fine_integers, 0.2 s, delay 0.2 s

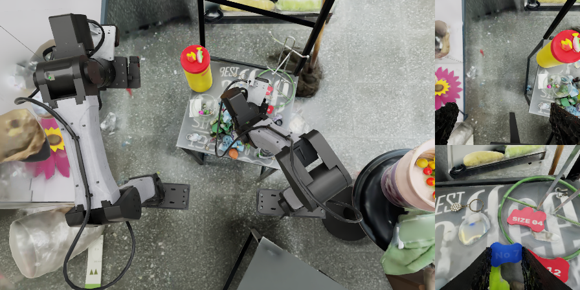R 328 -79 44, 71 -15 -69, -23 -97 -3, 32. L 273 261 318, 46 2 -89, 3 -100 -1, 94. Camera -30 -17 982, 20 4 -98, 6 -100 -3
32821,-7919,4445,28055,-3513,12112,3218,27330,26067,31812,-30365,-464,-7473,9400

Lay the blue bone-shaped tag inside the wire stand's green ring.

31627,-14200,4008,25134,-6858,13036,2556,27327,26054,31827,-30367,-462,-7481,9400
